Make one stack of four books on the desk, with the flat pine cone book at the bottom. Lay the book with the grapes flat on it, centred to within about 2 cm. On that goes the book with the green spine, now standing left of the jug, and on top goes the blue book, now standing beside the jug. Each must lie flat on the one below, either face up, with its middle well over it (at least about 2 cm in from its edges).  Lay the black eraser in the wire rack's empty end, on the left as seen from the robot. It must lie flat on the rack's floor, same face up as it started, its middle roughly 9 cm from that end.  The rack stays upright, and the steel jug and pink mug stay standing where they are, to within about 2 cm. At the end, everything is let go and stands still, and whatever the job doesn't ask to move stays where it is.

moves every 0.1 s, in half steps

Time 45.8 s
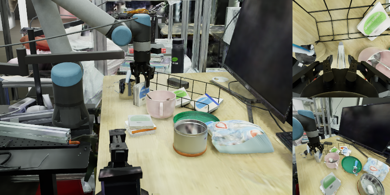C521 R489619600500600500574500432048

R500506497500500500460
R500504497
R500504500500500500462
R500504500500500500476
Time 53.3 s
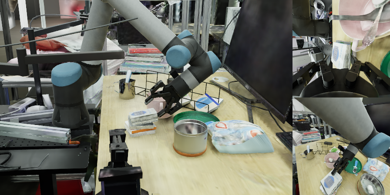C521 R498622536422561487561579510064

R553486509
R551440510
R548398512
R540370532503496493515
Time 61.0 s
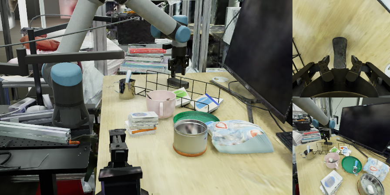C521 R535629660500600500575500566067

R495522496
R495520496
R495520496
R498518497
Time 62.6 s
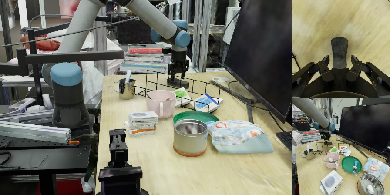C521 R535634660500600500575500567067

R495510496500500500460
R497508495500500500460
R497506495500500500460
R498506497
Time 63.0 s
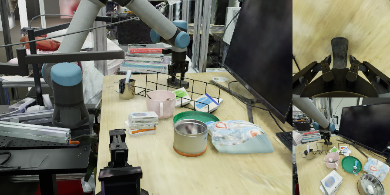C521 R535635660500600500575500567051

R498504497498500501460
R498504497498500501460
R498504497498500501460
R498504497498500501460
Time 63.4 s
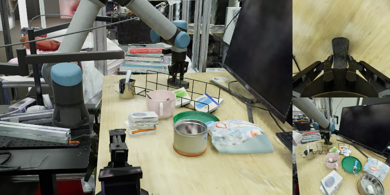C521 R535635660500600500575500567043

R498504497498500501460
R498504497
R498480497
R498454497500502500490
R490410490501510502490
R487368485501518502490
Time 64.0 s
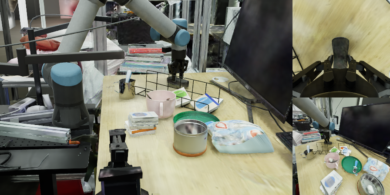C521 R534631660500600500575500566043

R481338477504530502490
R475318469505538504490
R480354472504532502490
R480366472504532502490
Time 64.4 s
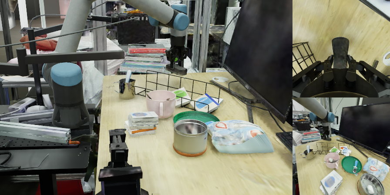C521 R532613657498600501583501555043

R480378472504532502490
R485406479504524502490
R491432484503516500490
R496456491502510499490
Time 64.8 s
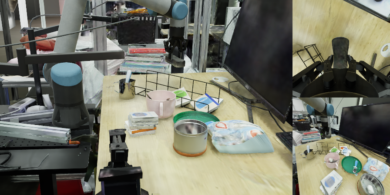C521 R530602654497600503588501547043

R499474496
R500482497
R502486499
R502488499
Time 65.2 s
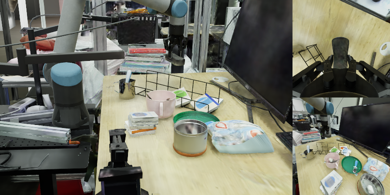C521 R530600654497600503589501545043

R502492499
R502496499
hold
hold
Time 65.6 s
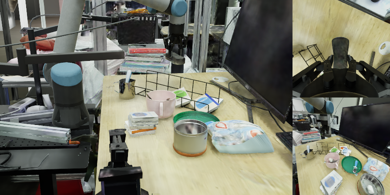C521 R530599654498600503589500545043

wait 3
R499502498
R499502496501506502490
R497502492501512502490
R493500487501520502490
R492498481503530500490
R487498475503538500490
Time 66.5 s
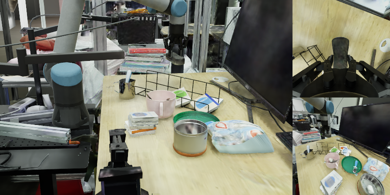C521 R530599653498600504592501538043

R483496470504548499490
R482496464504556499490
R479496461506564501490
R476496456506572501490
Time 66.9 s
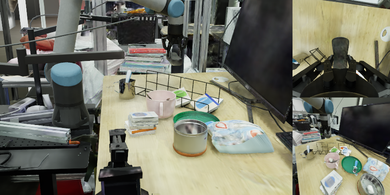C521 R528598649499600506599500517043

R472496454507578503490
R469496451508584501490
R468498449510588503490
R464498447510592503490
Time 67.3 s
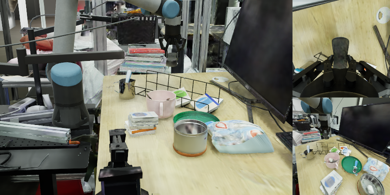C521 R525597643501600509599500483043

R463500445511596505490
R460502445511600505490
R458504444512602506490
R456506445512604506490
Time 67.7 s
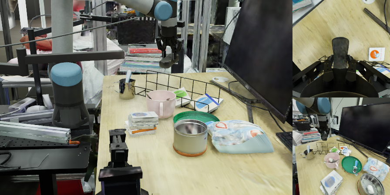C521 R521597636504599512583503445043

R453506445515604507490
R453508448515604507490
R451510449516604508490
R451512449516602508490
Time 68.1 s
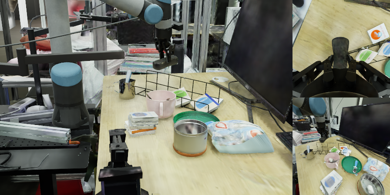C521 R515598630508598516552509415043

R451514452517602510490
R450516454517600510490
R453518458518596512490
R452518461518592512490
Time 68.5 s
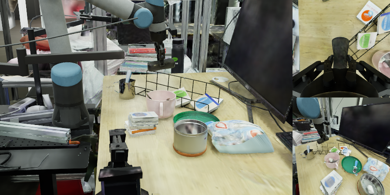C521 R510599625511598518518516403043

R454518464517588510490
R456518465517584510490
R458520469517578510490
R460520472515572511490
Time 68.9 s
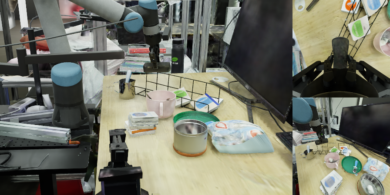C521 R505601620514597521477524406043

R464518474514566510490
R468518479513558508490
R472516481512552506490
R475514486509542506490
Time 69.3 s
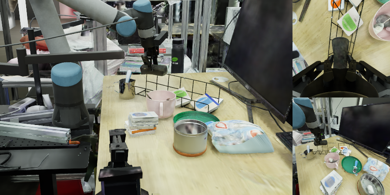C521 R501603617517596523454528416043

R479512488509534506490
R484510492506524505490
R489508495505516504490
R493506497502508503490
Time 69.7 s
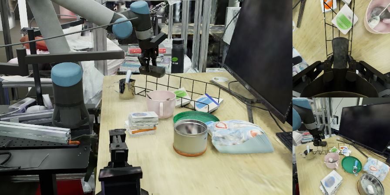C521 R499604616518596523444529422043

R494504499
R496504501
R496504501
R496504501
R497502500
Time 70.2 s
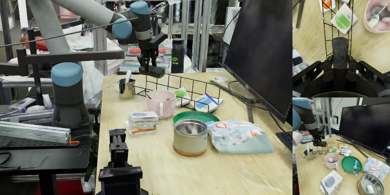C521 R499604616517596523443529423043

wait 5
R502510503
R505522507
R506532508
R507540510
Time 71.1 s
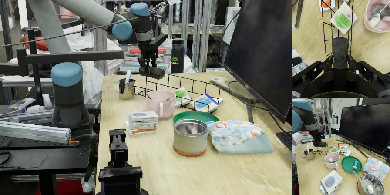C521 R499606616517596524443529423043

R507544510
R508546511
R508546511
R508548511
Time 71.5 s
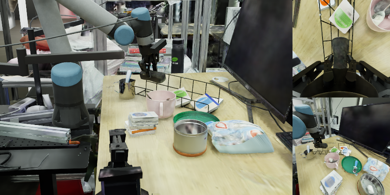C521 R500610617517596524443529423043

R508548511
R508546511
R506536508
R504534509
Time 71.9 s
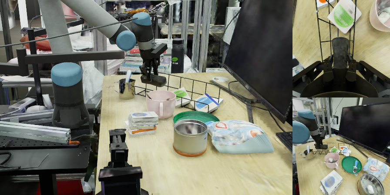C521 R501616618517596524443529423043

R503532508
R503532508
R503530508
R503530508
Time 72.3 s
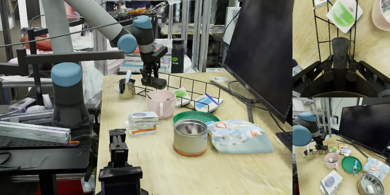C521 R502620619517596524443529423043

R503528508
R505526507
R503520505
R503518505
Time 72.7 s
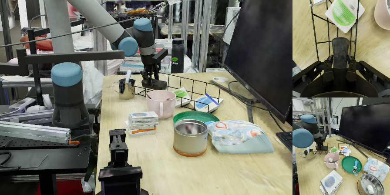C521 R502622620517596524443529423043

R501518504
R501518504
R501516504
R501516504
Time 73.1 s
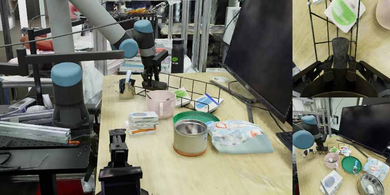C521 R503624620517596524443529423043

R501514504
R501514504
R501512504
R501512504
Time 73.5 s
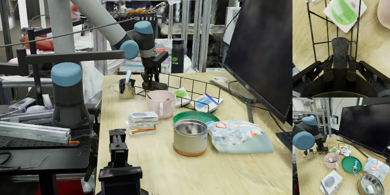C521 R503625621517596524443529423043

R500510503
R500510503
R500510503
R500512503
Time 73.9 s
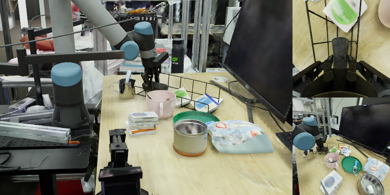C521 R503626621517596524443529423043

R502512503
R502512503
R502512503
R501510504
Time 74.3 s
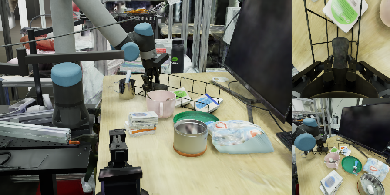C521 R503627621517596524443529423043

R500510503
R500508503500500500514
R500506503500500500509
R498504501500500500509
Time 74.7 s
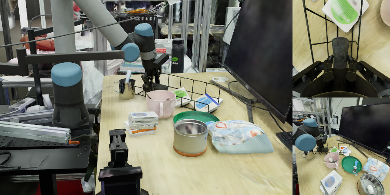C521 R503628621517596524443529423043

R498504501500500500509
R498504501500500500509
hold
hold
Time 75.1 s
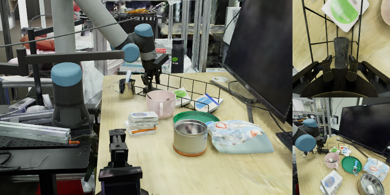C521 R503628621517596524443529423052

hold
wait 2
R497478495
R493458490
R486420480
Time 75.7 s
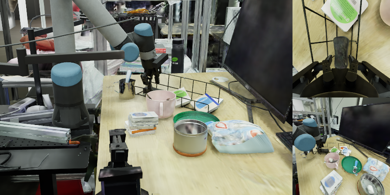C521 R502627621517596524443529423052

R483386473
R480360465499500498533
R478344462499500498533
R478356466500500497533
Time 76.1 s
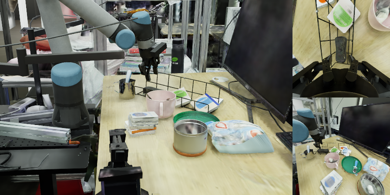C521 R500612617517596523443528423057

R481370470500500497533
R486406478502500499523
R492438486502500499508
R497462492
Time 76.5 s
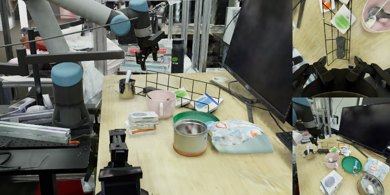C521 R498601614517596523443529423085

R499478496
R502486499
R503490498
R503492498
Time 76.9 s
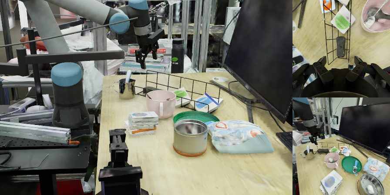C521 R497599614517596524443529423085

R502494499
hold
hold
hold
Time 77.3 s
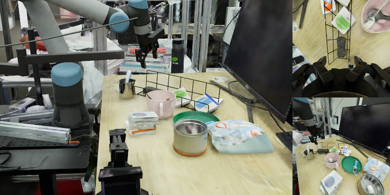C521 R498598614517596524443529423085

hold
hold
hold
hold
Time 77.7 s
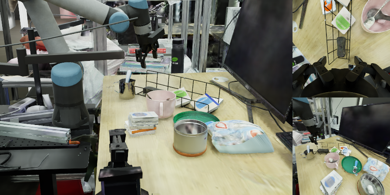C521 R498598614517596524443530423085

hold
hold
hold
hold
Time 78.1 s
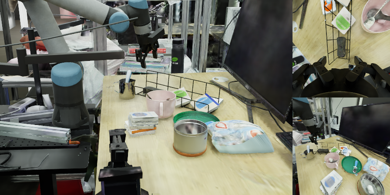C521 R498598614518596524443530423085

hold
hold
hold
hold
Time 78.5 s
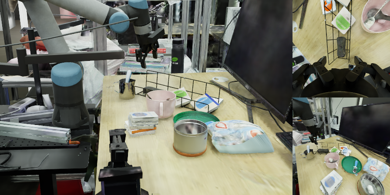C521 R498598614517596524443530423085

done
